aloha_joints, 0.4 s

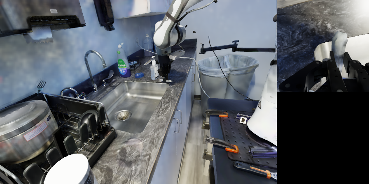R joints -26 15 -6 -129 2 144 -15, 455 -288 45, -1 1 -100, 33 94 0, 21. Camera 294 536 402, 36 -81 -46, -93 -34 -14
[-0.453, 0.263, -0.111, -2.251, 0.040, 2.507, -0.258, 0.24]

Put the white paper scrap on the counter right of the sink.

[-0.540, 0.261, -0.143, -2.235, 0.058, 2.506, -0.413, 0.00]
